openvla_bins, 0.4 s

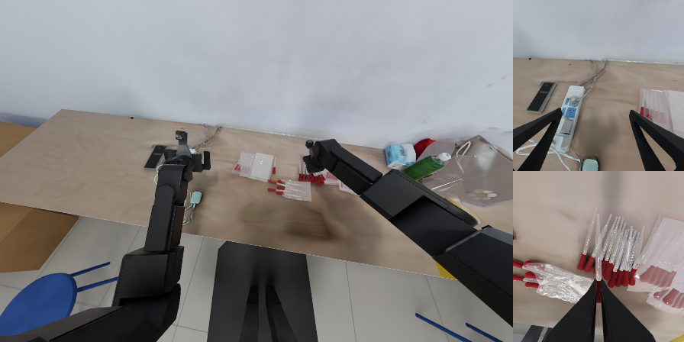R 251 3 663, 2 51 86, 98 -16 8, 5. L -243 -67 555, -8 -46 88, 99 4 12, 99. Base. Camera 643, -1 -50 -87

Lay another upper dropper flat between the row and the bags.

129 126 127 129 130 130 5 128 128 128 128 128 128 252 128 128 128
